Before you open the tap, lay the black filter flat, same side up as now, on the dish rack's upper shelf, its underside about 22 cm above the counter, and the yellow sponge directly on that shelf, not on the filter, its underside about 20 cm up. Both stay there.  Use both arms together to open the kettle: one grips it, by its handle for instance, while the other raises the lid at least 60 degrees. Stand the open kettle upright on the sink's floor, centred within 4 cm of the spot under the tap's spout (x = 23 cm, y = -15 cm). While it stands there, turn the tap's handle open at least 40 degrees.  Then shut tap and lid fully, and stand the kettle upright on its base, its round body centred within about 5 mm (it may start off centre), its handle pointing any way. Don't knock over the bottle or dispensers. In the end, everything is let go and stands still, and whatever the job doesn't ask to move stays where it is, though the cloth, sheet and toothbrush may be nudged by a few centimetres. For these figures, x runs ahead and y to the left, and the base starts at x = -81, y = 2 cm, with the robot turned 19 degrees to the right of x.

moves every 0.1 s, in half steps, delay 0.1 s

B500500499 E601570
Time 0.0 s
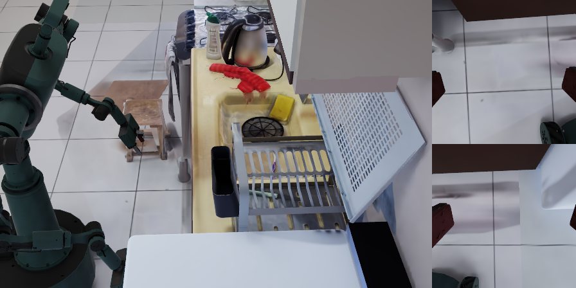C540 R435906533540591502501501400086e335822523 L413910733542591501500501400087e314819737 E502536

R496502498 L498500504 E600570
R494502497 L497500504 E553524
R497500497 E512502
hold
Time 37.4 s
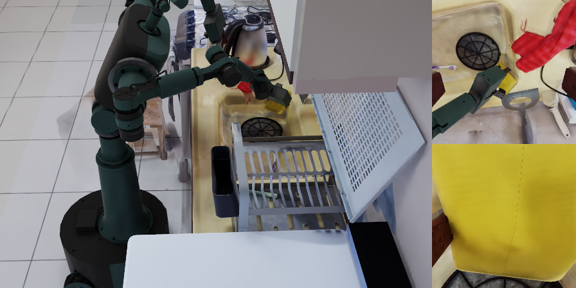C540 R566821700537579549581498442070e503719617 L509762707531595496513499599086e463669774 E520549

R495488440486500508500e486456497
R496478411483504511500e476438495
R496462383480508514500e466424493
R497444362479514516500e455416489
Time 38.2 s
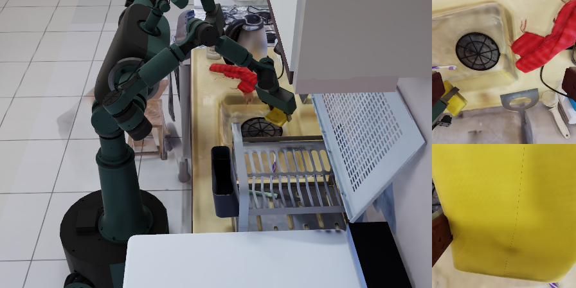C540 R562800652526593524569499428070e487691614 L509762707531595497513499599086e463669775 E520549

R478380384509534505500e422434485
R474388411514530503500e429448485
R476400433517524500500e438460489
R481424454515518499500e452472490
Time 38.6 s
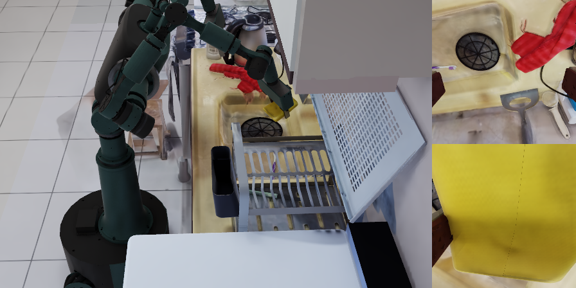C540 R557776628528593525550508414070e471678611 L509762707531595497513499599086e463669775 E520549

R490456477509510499500e472486494
R497484492e490496498
hold
hold
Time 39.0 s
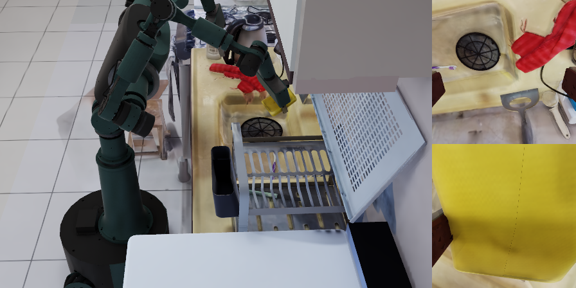C540 R555767623530591528544513411070e465673609 L509762707531595496513499599086e463669775 E520549

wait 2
R529458423491510486500e489484479
R571358249471530459500e454450429
R549386302479524471500e465462441
R514378275479530470500e453462430
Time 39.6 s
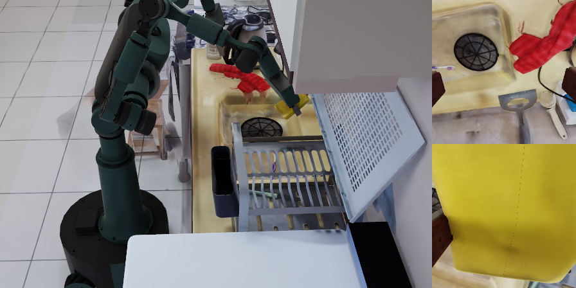C540 R564751596547587513534496406070e461668603 L509762708531595497512499599086e463669775 E520549

R495374247475532471500e444462423
R491432368489518485500e469482458
R495492479
hold
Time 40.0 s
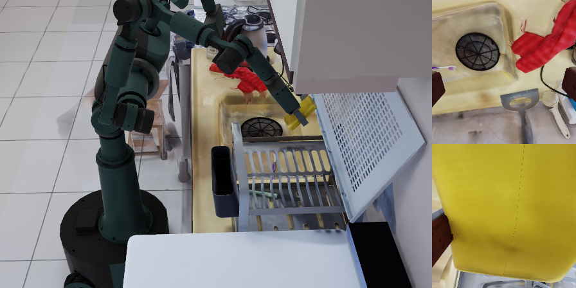C540 R563733559560580494516481403070e453663591 L509762707531595497513499599086e464669774 E520549

hold
hold
R494542487510502512500e531504486
R481616461528506532500e590516466
R474626456530508533500e599524465
